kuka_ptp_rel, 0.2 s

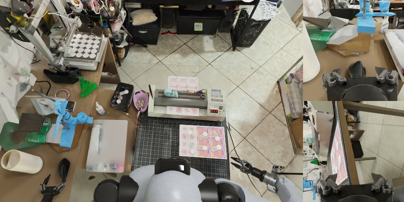R joints -112 19 27 70 98 -34 -74, 218 -426 -5, 52 78 -35, -20 -29 -94, 86. L joints 150 -69 -83 -102 -57 -14 37, 100 589 102, 86 6 -51, 8 -100 0, 85. Camera -16 42 1273, 45 3 -89, 2 -100 -2

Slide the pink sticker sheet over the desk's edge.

R: PTP_REL {A1 0.39, A2 0.33, A3 0.02, A4 0.19, A5 -0.21, A6 -0.17, A7 0.40}
R: GRIP(86.7)
L: GRIP(86.1)
